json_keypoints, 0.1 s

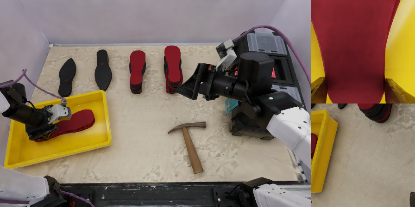R 315 -117 227, 59 69 -42, 41 -70 -58, 90. L 244 424 38, 7 -15 -99, -92 -39 -1, 49. Camera 0 -7 694, 49 -1 -87, -1 -100 0
{"right": {"points": [244.7, -200.2, 277.5, 293.0, -78.8, 259.4, 337.8, -155.8, 195.2]}, "left": {"points": [235.4, 442.2, 156.6, 212.2, 410.2, 38.1, 275.9, 437.2, 38.5]}}

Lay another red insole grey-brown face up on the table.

{"right": {"points": [244.7, -200.2, 277.6, 292.9, -78.6, 259.7, 338.0, -156.0, 195.2]}, "left": {"points": [235.1, 441.7, 172.4, 230.1, 418.3, 53.9, 256.6, 429.5, 54.1]}}
